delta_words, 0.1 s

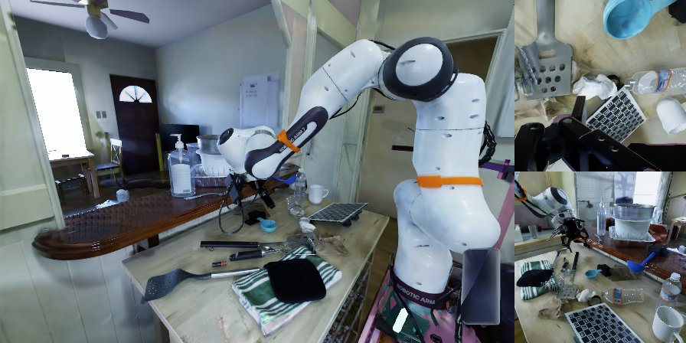R 54 339 787, 44 79 43, -33 -30 90, 88. Camera 515, 1 27 96, 100 -2 0

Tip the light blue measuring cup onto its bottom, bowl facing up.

R right 2 down 6 near 8 tipnear 2
